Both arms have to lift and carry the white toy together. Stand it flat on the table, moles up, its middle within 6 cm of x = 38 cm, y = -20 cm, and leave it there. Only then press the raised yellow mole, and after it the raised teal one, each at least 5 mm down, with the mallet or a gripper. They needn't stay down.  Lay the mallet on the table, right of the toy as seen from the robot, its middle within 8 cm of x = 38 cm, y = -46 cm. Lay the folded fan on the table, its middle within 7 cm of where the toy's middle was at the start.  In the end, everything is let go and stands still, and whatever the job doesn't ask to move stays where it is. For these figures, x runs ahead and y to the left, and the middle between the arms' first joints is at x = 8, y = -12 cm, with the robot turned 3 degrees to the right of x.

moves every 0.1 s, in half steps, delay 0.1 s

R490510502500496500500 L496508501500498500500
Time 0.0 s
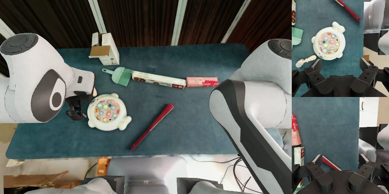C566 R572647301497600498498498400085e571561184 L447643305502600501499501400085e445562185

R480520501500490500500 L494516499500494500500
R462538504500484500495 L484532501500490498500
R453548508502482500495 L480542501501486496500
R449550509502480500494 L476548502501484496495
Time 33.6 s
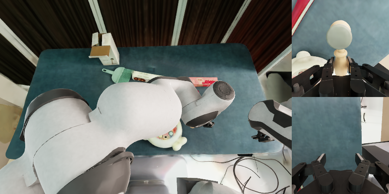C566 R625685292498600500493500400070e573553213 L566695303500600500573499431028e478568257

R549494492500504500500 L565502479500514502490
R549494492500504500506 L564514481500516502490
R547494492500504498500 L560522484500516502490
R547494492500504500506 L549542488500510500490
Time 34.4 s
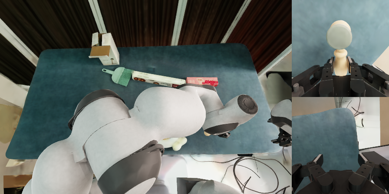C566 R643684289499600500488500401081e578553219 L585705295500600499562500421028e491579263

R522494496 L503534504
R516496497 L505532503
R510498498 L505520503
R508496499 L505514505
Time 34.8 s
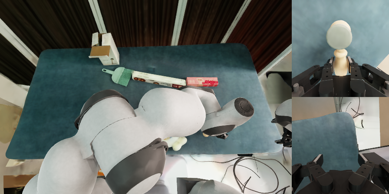C566 R647683289500600500486500401081e579553220 L585711295500600499562500421028e493582264

R508496499 L505516503
R506496499500502500500 L503516504
R506498499 L503516504
R506496501 L503516504
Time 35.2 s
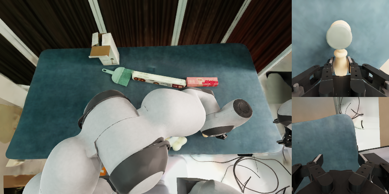C566 R648683288500600500486500401081e579553220 L585713295500600499562500421028e494584265

R504496501 L503510504
L505504503
L503500504
hold
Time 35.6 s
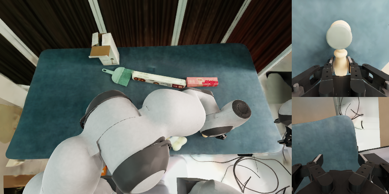C566 R649683288500600500486500401081e580553221 L586715296500600499562500421028e494584265

hold
hold
hold
hold
hold
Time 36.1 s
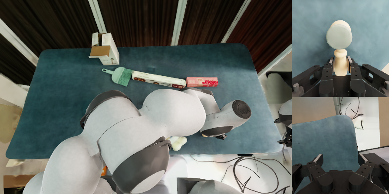C566 R649683288500600500486500401081e579553220 L586715296500600500562500421028e495584265

hold
L500500502500500500526
L500498500500500500526
L500496500500500500526
L500494500500502500518
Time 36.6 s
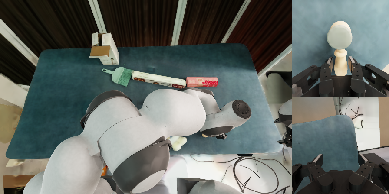C566 R649683288500600500486500401081e579553220 L586715296500600500562500421041e494584265

L500480500500502500509
L500468498
L496446501
L490436504
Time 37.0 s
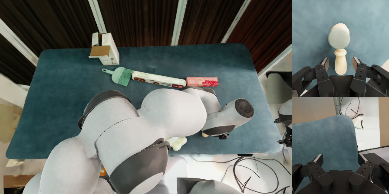C566 R649683288500600500486500401081e579553220 L586711296500600501561501421054e493582264

L479438518498502500500
L470448527498506500500
L462474539498512500500
L459488543498516498500
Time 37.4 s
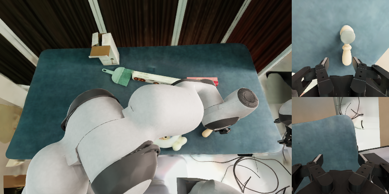C566 R649683288500600500486500401081e579553220 L582699301499600501558501419054e488577262

L457500546498514498500
L457502548498514498500
L459504545500514500500
L461504545500512500500
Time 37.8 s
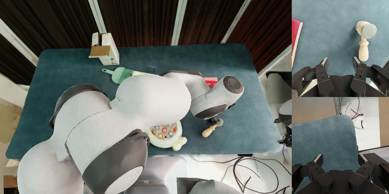C566 R649683288500600500486500401081e579553220 L573699312500600500549500413054e483576265

L459504547500514500500
L458504552500514498500
L458504552500514498500
L459508547498514498500
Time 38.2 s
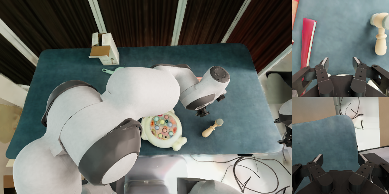C566 R649683288500600500486500401081e579553220 L565700323500600500540500409054e479576268

L459506547498514500500
L460506549500512500500
L460504549500512500500
L465506544500512500500
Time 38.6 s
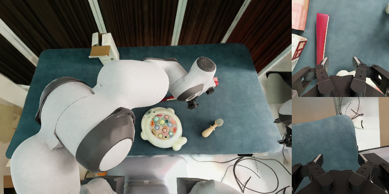C566 R649683288500600500486500401081e579553220 L556701333499600500531500405054e476577272

L479504530500508498500
L484502523500508500500
L485500521500508500500
L482502523498506500500
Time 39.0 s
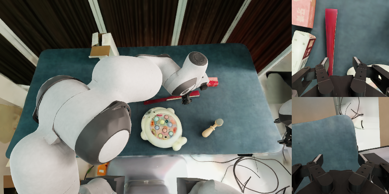C566 R649683288500600500486500401081e579553220 L551702340500600500525500403054e474578274

L481504521
L488502514500504498500
L493500509
L493500509500504500500
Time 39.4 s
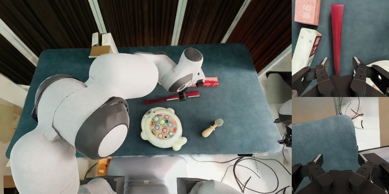C566 R649683288500600500486500401081e579553220 L547702344500600500522500402054e472579276

L491502510
L492502512498504500500
L491502510
L495500505
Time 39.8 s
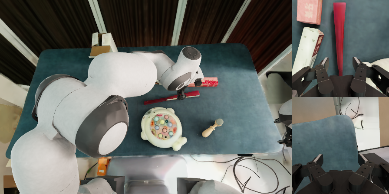C566 R649683288500600500486500401081e579553220 L546703346499600500520500402054e472579276

hold
L502498498
L500500498
hold
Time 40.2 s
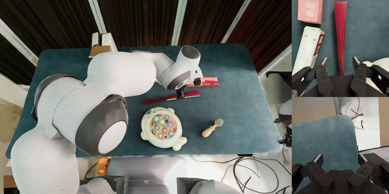C566 R649683288500600500486500401081e579553220 L545703347499600500520500402054e472579277

hold
hold
L502512498
L504526497
L506540499502500500489
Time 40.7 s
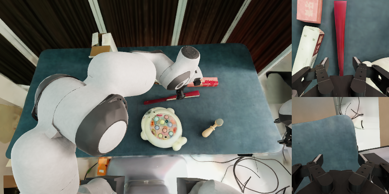C566 R649683288500600500486500401081e579553220 L545704346500600499519499402054e472580277

L505540503502500500489
L503530504502500500493
L501522504
L501518504
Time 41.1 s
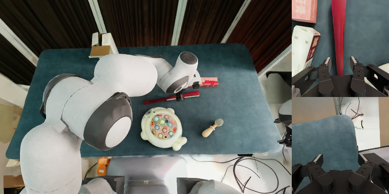C566 R649683288500600500486500401081e579553220 L546711346500600499519499402044e473583280

L502516502
L503516504
L501514504
L501516504
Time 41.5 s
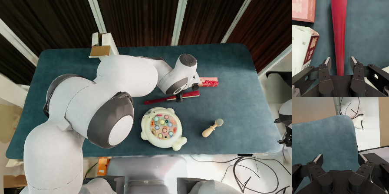C566 R649683288500600500486500401081e579553220 L546714346500600499519499402044e474585281

L500512502
L500508502502500502460
L500504502502500502460
L502502502502500500460
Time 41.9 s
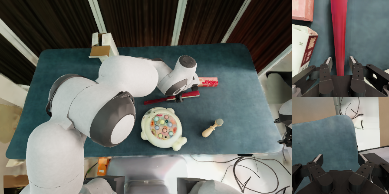C566 R649683288500600500486500401081e579553220 L546716346500600499519499402035e475586281

L501500504500500500470
L500502502500500500479
L500502502500500500481
L500502500500500500481
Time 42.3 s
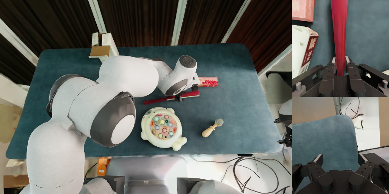C566 R649683288500600500486500401081e579553220 L546716346500600500519500402019e475586281

L500502500500500500481
L500486500
L500470500
L496442499
L491426495
L472432488
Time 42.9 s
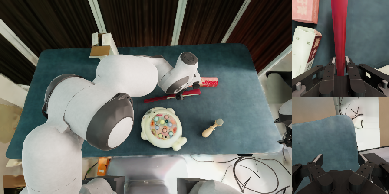C566 R649683288500600500486500401081e579553220 L546709347500600500519500402019e473582279

L455446485498498500490
L438470482500496500490
L434482481500496500490
L433494477
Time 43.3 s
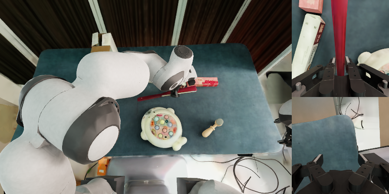C566 R649683288500600500486500401081e579553220 L536700345499600500521500402019e468574272

L432496479500496498490
L432494481
L432494481500496498490
L434496479
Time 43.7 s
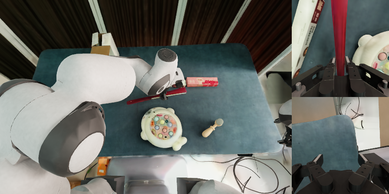C566 R649683288500600500486500401081e579553220 L522700341500600500524500403019e462568267

L432496481500496500490
L432496481
L434494481500496500490
L434494481
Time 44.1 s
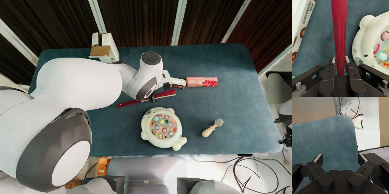C566 R649683288500600500486500401081e579553220 L508700338499600499527500404019e458564262

L432496481502498500490
L432498481502496498490
L432498481
L432496481500496500490
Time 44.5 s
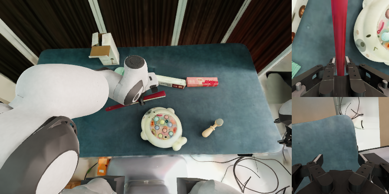C566 R649683288500600500486500401081e579553220 L493700334500600500529500404019e454560256

L432494481
L434496481500496500490
L432498481
L430498483500498500490
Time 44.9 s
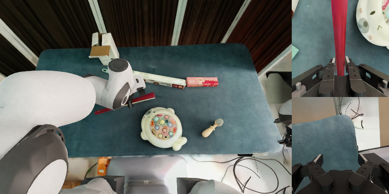C566 R649683288500600500486500401081e579553220 L479700331500600500532500405019e452558251

L432496481500496500490
L434498481
L434504481502496500490
L440524484
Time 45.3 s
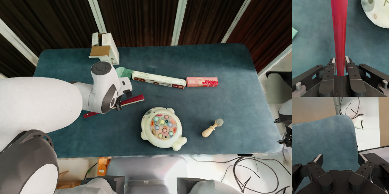C566 R649683288500600500486500401081e579553220 L465700328500600499535500406019e449557247

L453536487500498500490
L475528494
L490526500
L496526501
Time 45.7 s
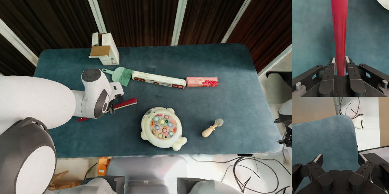C566 R649683288500600500486500401081e579553220 L457706325500600499536500407019e447558251

L496534499
L496528499
L498516500
L500512500
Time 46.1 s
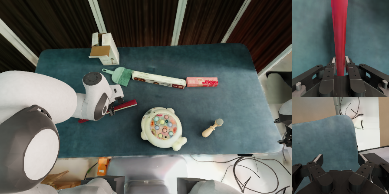C566 R649683288500600500486500401081e579553220 L456712325500600499536500407019e446560256

L500514500
L498514502
L500512502
L500512502
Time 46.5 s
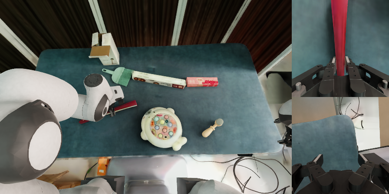C566 R649683288500600500486500401081e579553220 L456715325500600500536500407019e445561259

L500508500
hold
hold
hold
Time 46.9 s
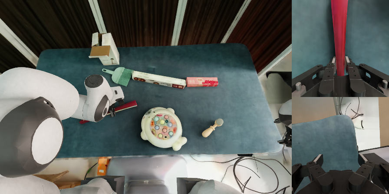C566 R649683288500600500486500401081e579553220 L456716325500600500536500407019e445562260

hold
L500500500500500500540
L500500500500500500540
L500496500500500500540
L500494500500500500531
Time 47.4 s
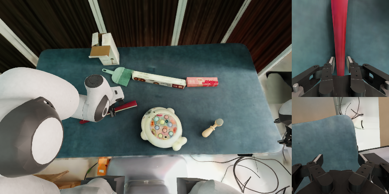C566 R649683288500600500486500401081e579553220 L456716325500600500536500407034e445562260

L500480500500500500522
L500466498500500500513
L501442496500500500505
L501432494
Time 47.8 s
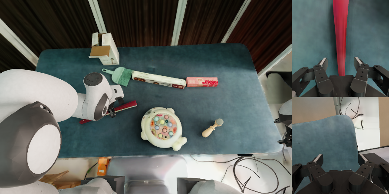C566 R649683288500600500486500401081e579553220 L456712326499600500536500407060e446560255

L501426496500500498510
L501428496500500498509
L499430496498500498516
L499430494498500500510
